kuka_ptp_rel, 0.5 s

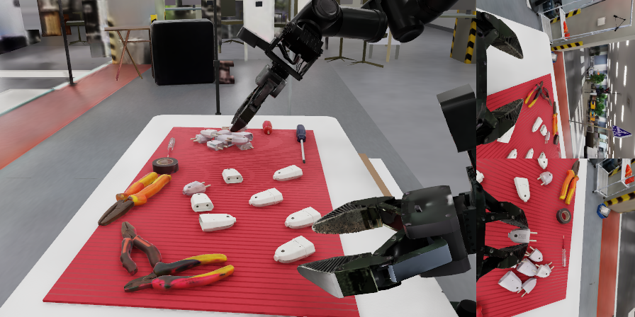R joints -31 -43 34 -100 -86 50 -48, 553 -233 83, 61 3 -79, 4 -100 -1, 34. L joints 0 88 -56 -108 67 -34 15, 442 370 126, 90 -25 -37, -27 -96 0, 86. Camera 483 787 395, 6 -93 -36, -100 -6 0

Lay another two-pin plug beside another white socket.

R: PTP_REL {A1 2.11, A2 13.41, A3 6.65, A4 -2.86, A5 12.29, A6 -3.75, A7 -3.78}
R: GRIP(21.8)
L: GRIP(85.9)
